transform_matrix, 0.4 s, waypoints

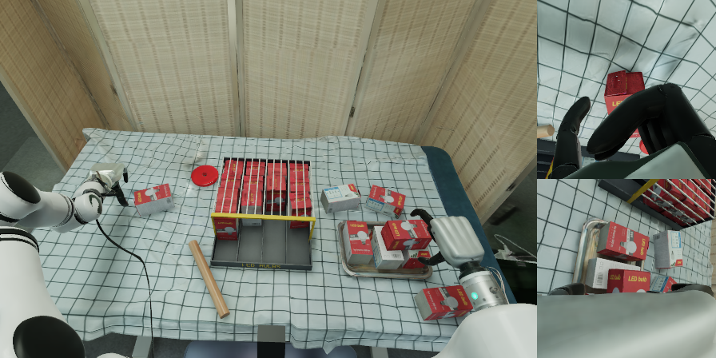R 351 -354 182, 43 45 -78, 84 13 53, 96, tips -16 72 137, -24 156 139, -30 84 91, -39 83 66, -55 82 58. L 539 435 93, 9 -24 -97, 96 29 1, 84, tips 2 74 138, 15 148 148, 20 81 84, 34 84 73, 49 86 63. Camera -44 12 827, 66 -1 -75, 1 -100 2
right matrix: -0.338 0.837 0.431 0.351 0.885 0.127 0.448 -0.354 0.320 0.532 -0.784 0.182; gripper: 0.096; thumb: -0.016 0.072 0.137; index: -0.024 0.156 0.139; middle: -0.030 0.084 0.091; ring: -0.039 0.083 0.066; little: -0.055 0.082 0.058
left matrix: -0.281 0.956 0.086 0.539 0.925 0.294 -0.240 0.435 -0.255 0.012 -0.967 0.093; gripper: 0.084; thumb: 0.002 0.074 0.138; index: 0.015 0.148 0.148; middle: 0.020 0.081 0.084; ring: 0.034 0.084 0.073; little: 0.049 0.086 0.063

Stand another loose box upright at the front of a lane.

left matrix: -0.308 0.948 0.085 0.540 0.914 0.319 -0.248 0.437 -0.263 0.002 -0.965 0.090; gripper: 0.090
